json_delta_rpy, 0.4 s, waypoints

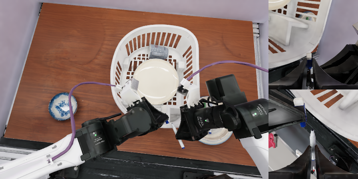R 169 -137 214, -11 57 -81, 41 -72 -56, 8. L 217 -81 218, 54 -60 -59, 25 -55 80, 11. Camera 144 3 778, 26 3 -96, 11 -99 0

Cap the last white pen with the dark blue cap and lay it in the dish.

{"right": {"position": {"x": -8.5, "y": 3.6, "z": 9.9}, "rotation": {"roll": 2.3, "pitch": -1.2, "yaw": 0.4}, "grip": 0.00}, "left": {"position": {"x": 3.2, "y": -4.1, "z": 7.0}, "rotation": {"roll": -1.5, "pitch": -1.3, "yaw": 1.1}, "grip": 0.00}}
